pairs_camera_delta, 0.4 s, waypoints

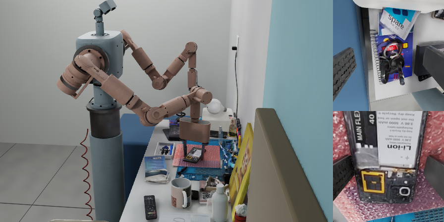R 134 218 1872, 0 94 34, 91 14 -38, 82. L 154 -57 2309, 0 99 12, -8 12 -99, 82. Camera 866, 0 -94 -34

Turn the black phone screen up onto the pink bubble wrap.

R: position x=+0 y=+1 z=+0 rotation rx=+0.0 ry=-0.1 rz=+0.0 grip=-16 | L: position x=+1 y=+0 z=-18 rotation rx=-3.8 ry=+10.7 rz=+1.5
